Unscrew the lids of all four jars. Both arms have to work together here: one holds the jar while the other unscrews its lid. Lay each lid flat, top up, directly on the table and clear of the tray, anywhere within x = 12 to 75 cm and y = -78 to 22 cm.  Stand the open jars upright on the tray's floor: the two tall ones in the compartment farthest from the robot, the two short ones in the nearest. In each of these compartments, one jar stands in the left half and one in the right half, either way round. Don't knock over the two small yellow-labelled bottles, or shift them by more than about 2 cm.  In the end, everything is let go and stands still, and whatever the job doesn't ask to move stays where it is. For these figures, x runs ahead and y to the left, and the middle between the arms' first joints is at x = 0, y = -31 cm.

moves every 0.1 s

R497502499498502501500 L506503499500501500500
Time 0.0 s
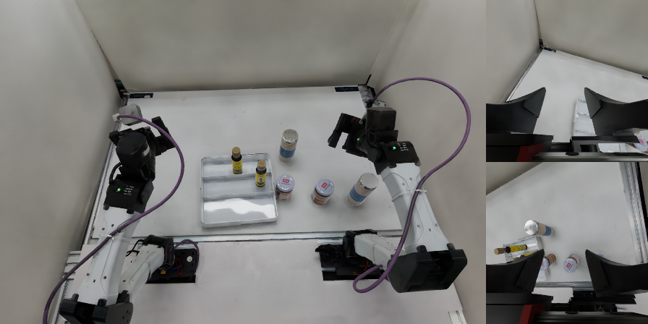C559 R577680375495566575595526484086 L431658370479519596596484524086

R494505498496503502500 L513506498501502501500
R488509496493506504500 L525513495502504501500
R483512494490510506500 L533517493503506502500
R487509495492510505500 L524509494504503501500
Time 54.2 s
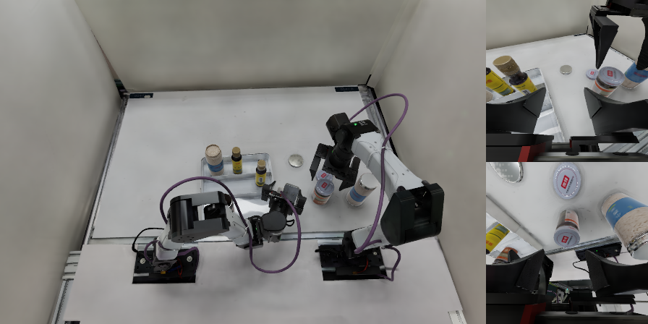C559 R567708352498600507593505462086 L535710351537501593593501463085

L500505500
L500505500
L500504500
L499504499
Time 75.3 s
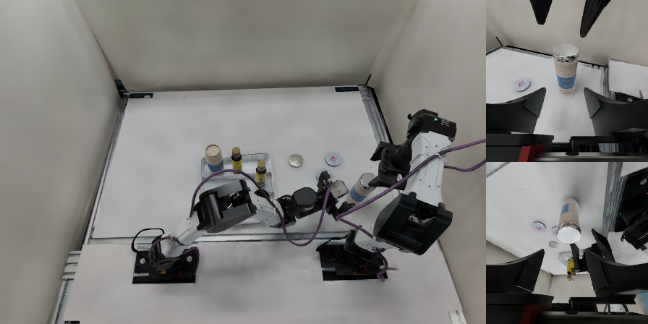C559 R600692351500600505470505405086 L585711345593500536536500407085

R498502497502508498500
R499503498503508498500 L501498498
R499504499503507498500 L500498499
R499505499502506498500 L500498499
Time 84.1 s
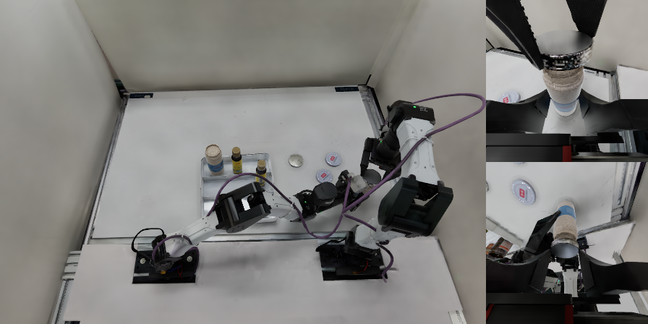C559 R600696350500600499593500464057 L602716351593500536536500407059

R507497514 L500500500500500500528
R513496527502498499490 L494498498500500500526
R517500535 L489495496
R515504529498498500490 L489492496
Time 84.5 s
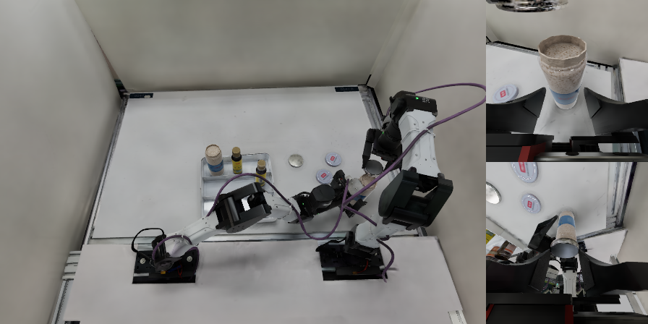C559 R603694359501600504594500466057 L599723350593506536536500407085

R517510529498497501490 L482473493501500496500
R518515529499497500490 L477452491503500491500
R517514526499497500490 L478444491503500489500
R516522523499497500490 L478434492504500488500
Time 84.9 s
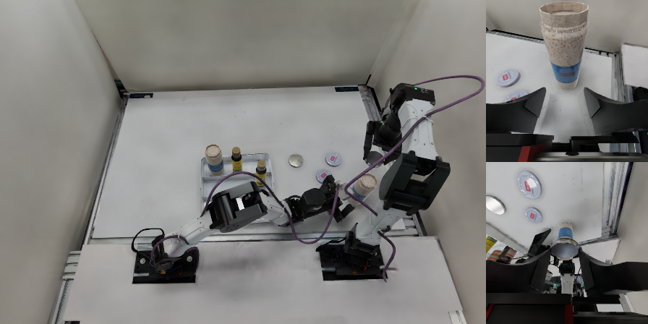C559 R606696368501600503595500470057 L590725348593510536536501407085

R514528518499497501490 L476433491503500489500
R515532517499497501490 L468439489503499492500
R513529513 L478445491503499492500
R511537508497498501490 L477447491503499491500
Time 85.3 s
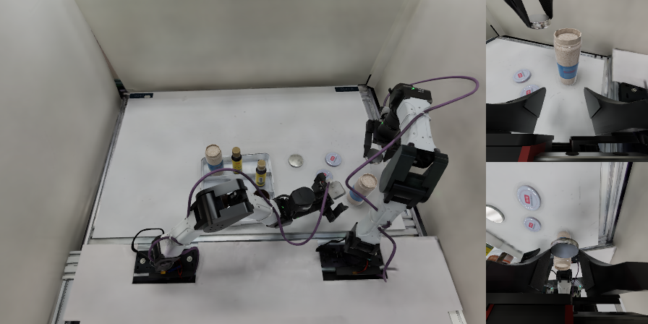C559 R610702374502600505596500473057 L581715345593508536536501407085

R509545503496498501490 L474452490502500492500
R508554501495498502490 L465458486502500494500
R508548499495498502490 L474457489502500493500
R508546499497498501490 L475453489502500492500
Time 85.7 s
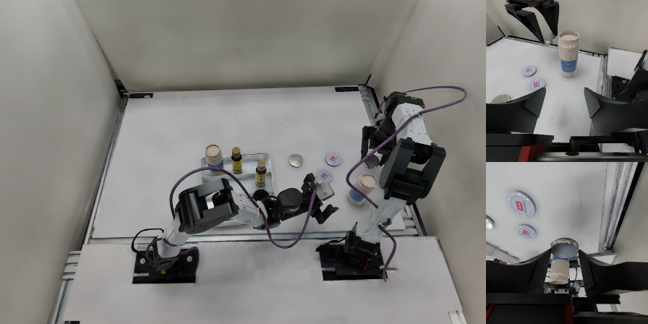C559 R611713375501600503597500476057 L570710342593509536537501407085

R507544498 L472456488502500492500
R506547496497499501490 L464461486502500493500
R505540495497499501490 L473463489502500493500
R505537496497500501490 L473462489502500492500
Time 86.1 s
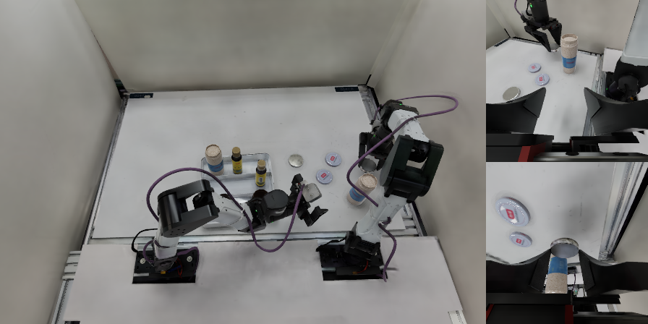C559 R612722376501600503597500478057 L560704338593508536536501407085

R503534494497500501490 L471464489502500492500
R503534493497501501490 L463468487502500493500
R502531491496501501490 L472467489502500493500
R502528491496501502490 L477467491502500492500
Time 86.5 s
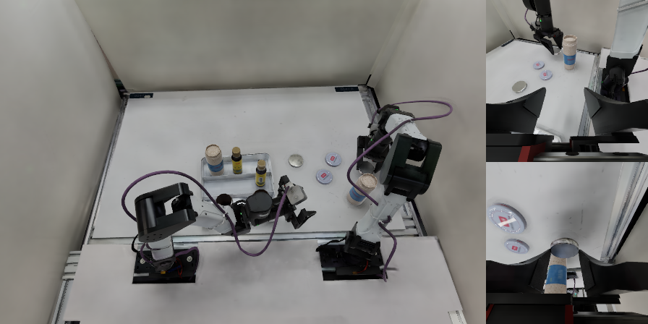C559 R613728377501600504598500478057 L549700335593506536536501407085

R502524491496501502490 L481472492502500493500
R501523490496501502490 L480479492501500495500
R500523488495501502490 L483480492501500495500
R499522488495501502490 L486479493501500495500
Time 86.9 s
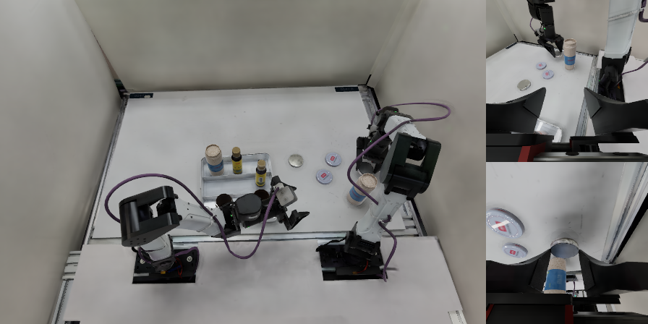C559 R613730377502600505598500478057 L543696333593503536536501407085

R499520488495501502490 L491483494501500495500
R499519488495501502490 L492486495501500496500
R499519487494501502490 L493488496501500497500
R499519487494501502490 L492486496501500496500
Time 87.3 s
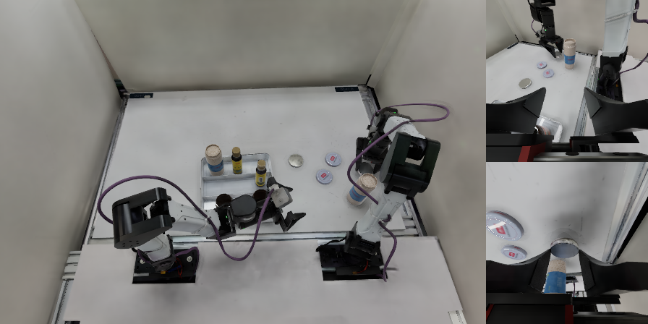C559 R613732378502600505598500478057 L540696332593503536536501407085

R498520486494501502490 L492484496501500496500
R499519486494501502490 L492485496501500496500
R499518486494501502490 L495487496501500497500
R499517486495501502490 L497489497
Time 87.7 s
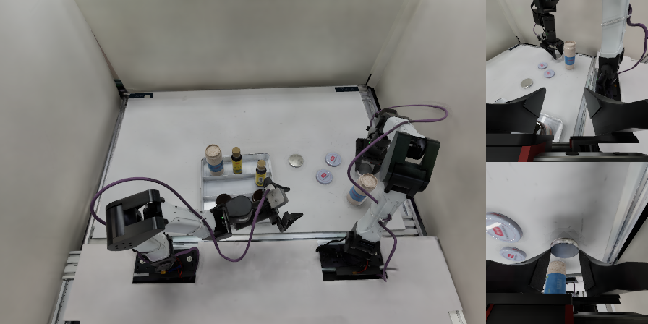C559 R613733378502600505598500478057 L538694331593501536536501407085

R498516486495501502490 L499490498
R498515486495501502490 L500491498
R498513486495501502490 L500492498
R499513487495501502490 L500492498
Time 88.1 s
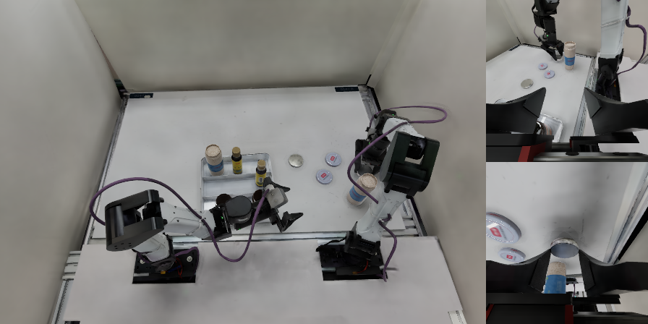C559 R613734377501600504598500478057 L538693331593500536536500407085

R499511488495501502490 L500492498
R500508492496501501490 L500494499
R500504496 L500497500
R499501498
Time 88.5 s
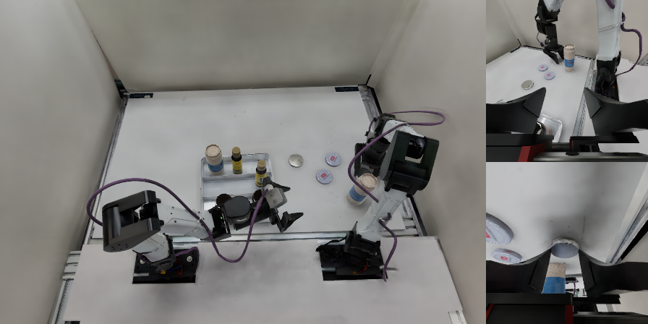C559 R613737375500600501597500478057 L537692331593499536536500407085

hold
hold
hold
hold
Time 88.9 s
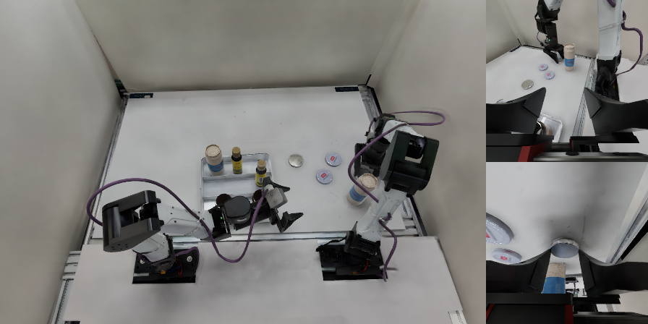C559 R613737374500600500597500478057 L537692331593500536536500407085

R500499499500500500530
R500499499500500500530
R500499499500500500528
hold
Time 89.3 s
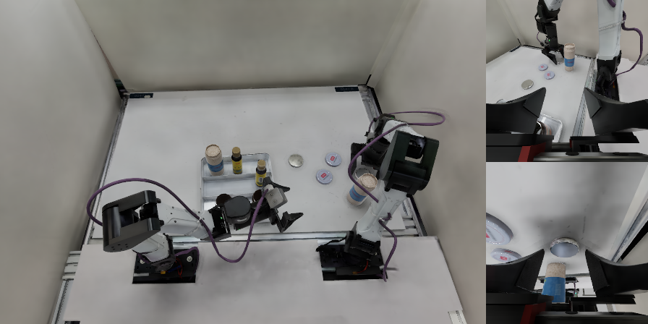C559 R613737374500600500597500478086 L537692331593500536536500407085

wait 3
R500493500
R500487500
R499474501
R498461503503499500500
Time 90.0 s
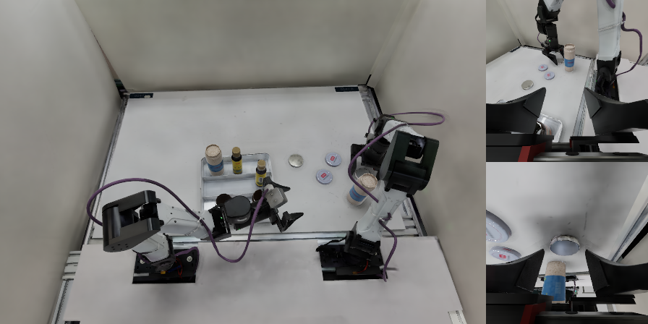C559 R612736372499600497597500478086 L538692331593499536536500407085

R496442508507497500500
R493428512512495499500
R487421509515491500500
R481420504516488501500
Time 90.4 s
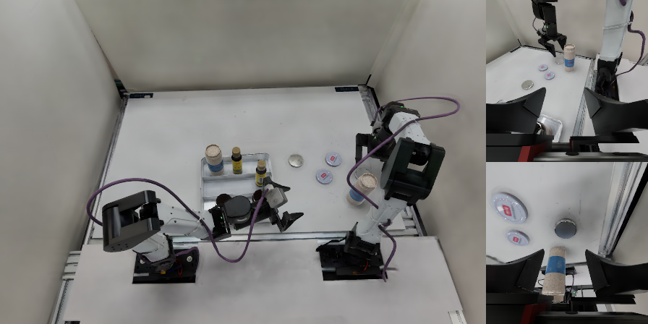C559 R612719374502600506598500481086 L538692331593499536536500407085

R477427493516485503500
R476432487516484504500
R477443475516483503500
R478452468516482503500
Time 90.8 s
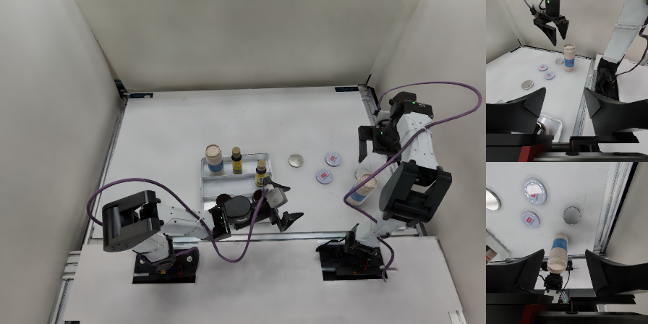C559 R607700369500598522600501494086 L538692331593499536536500407085

R481467461515481502500
R483482458511482502500
R486492462509484502500
R489496477507487503500
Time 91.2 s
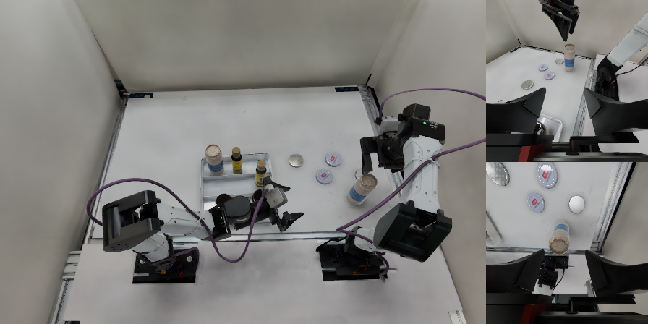C559 R604693355497594533600500508086 L538692331593499536536500407085

R490498483506488503500
R491500487506489502500
R491501487506490502500
R491499488506491502500
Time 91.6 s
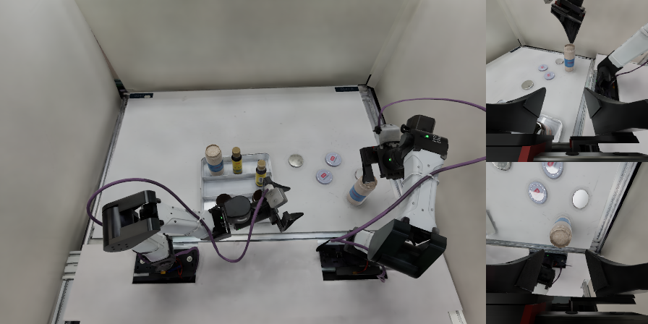C559 R603693349495593536599499515086 L538692331593499536536500407085

R492498492506493502500
R492499496505494503500
R492500497504494503500
R493500497504494503500
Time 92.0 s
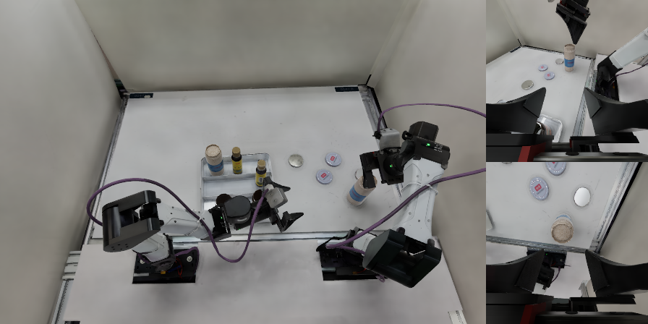C559 R602693346495592538598498519086 L538692331593499536536500407085

R493500496504494503500
R492500495505495503500
R492499498504495503500
R493499501504496503500
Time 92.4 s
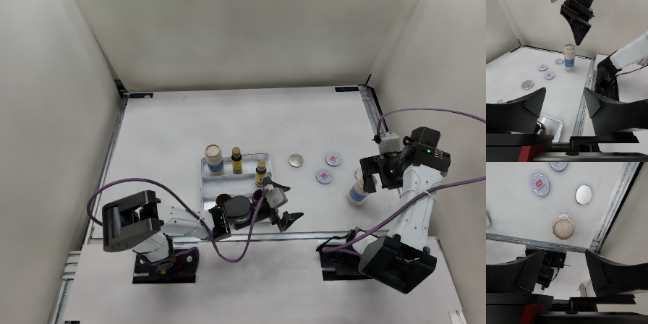C559 R602694343494592539598497521086 L538692331593499536536500407085

R494498504503497503500
R494499505503497503500
R494498505503497503500
R495498505503498503500
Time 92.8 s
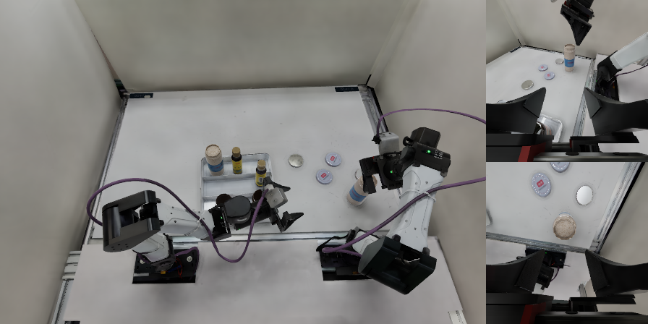C559 R601694343493592540597498522086 L538692331593499536536500407085

R496498504503498503500
R497498504502499502500
R498499503
R499499502
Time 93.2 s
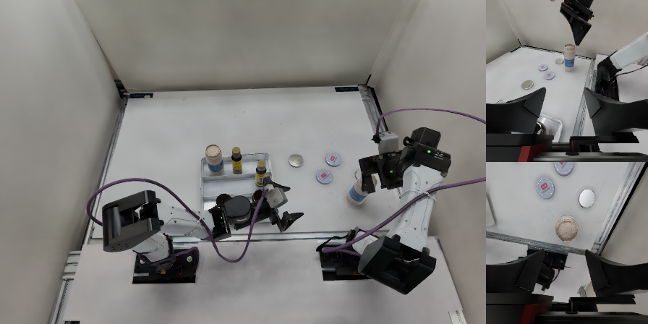C559 R600694344490591541597500524086 L538692331593499536536500407085

hold
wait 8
R501505504
R501510507
R500521511
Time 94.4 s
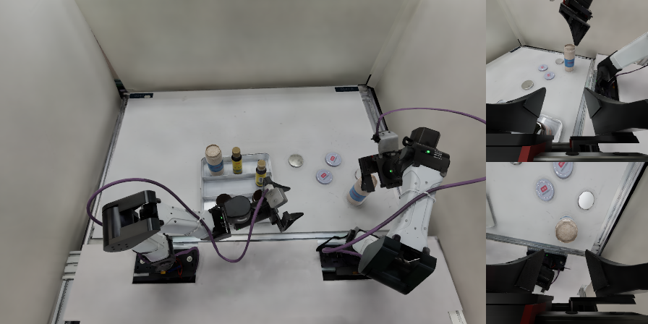C559 R600694345490590542597499524086 L538692331593499536536500407085

R500528513
R501525512
R503521513
R504517512
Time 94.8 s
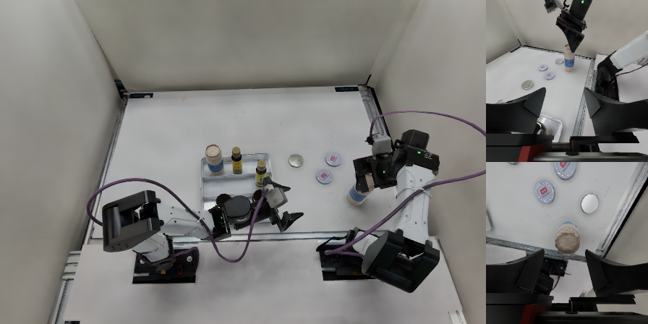C559 R599701349489590541597501524086 L538692331593499536536500407085

R503517510
R503514506
R503512505
R503511504
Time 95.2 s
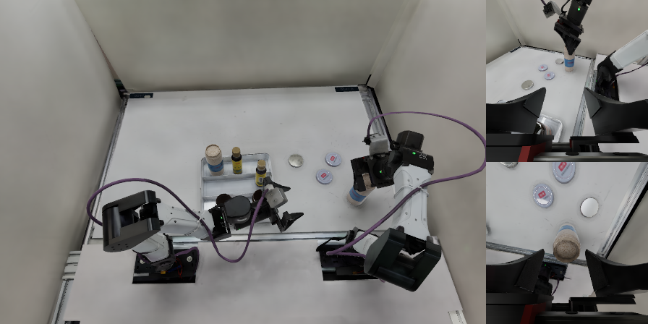C559 R599705351489590542597500524086 L538692331593499536536500407085

R503512503
R503511502
R503511502
R502512503
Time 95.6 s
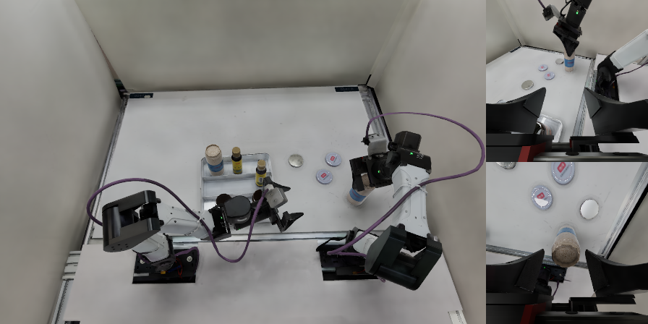C559 R599707352489590543597500524086 L538692331593499536536500407085

R502510501
R502508500
R503505499
R503505498
